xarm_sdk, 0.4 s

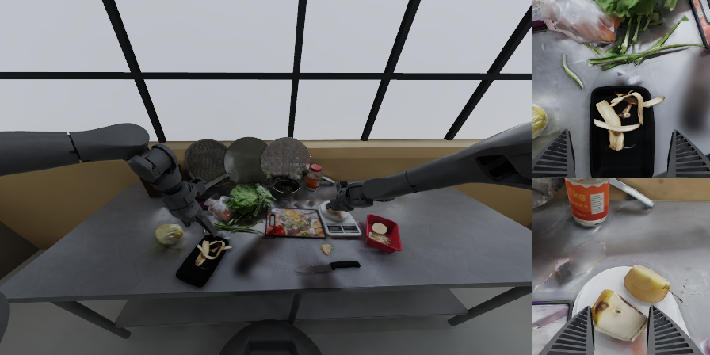R 668 -363 74, 60 -16 -78, -12 -99 10, 70. L 448 286 169, 15 -6 -99, -35 -94 0, 119. Base. Camera 53 24 673, 84 0 -54, 0 -100 0
right.set_servo_cartesian([667.8, -363.1, 74.3, 172.4, -37.9, -2.2])
right.set_gripper_position(493)
left.set_servo_cartesian([447.8, 285.5, 168.7, 179.8, -9.2, -20.2])
left.set_gripper_position(842)
base.move(0.0, 0.0, 0.0)

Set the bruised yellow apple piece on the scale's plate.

right.set_servo_cartesian([661.2, -358.5, 70.8, 172.9, -37.3, -2.3])
right.set_gripper_position(590)
left.set_servo_cartesian([447.9, 285.5, 168.7, 179.7, -9.1, -20.1])
